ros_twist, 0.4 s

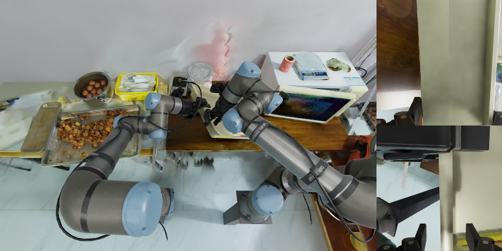R 318 -68 312, -14 37 -92, 32 -86 -39, 51. L 419 -46 276, 29 -77 -57, 20 -54 82, 69. Camera -142 21 1046, 52 2 -85, 2 -100 -1

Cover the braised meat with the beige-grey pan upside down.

right_twist: {linear: {x: 0.016, y: -0.047, z: 0.114}, angular: {x: 0.04, y: 0.01, z: 0.00}}
right_gripper: {position: 0.060}
left_twist: {linear: {x: 0.000, y: 0.000, z: 0.000}, angular: {x: 0.00, y: 0.00, z: 0.00}}
left_gripper: {position: 0.029}
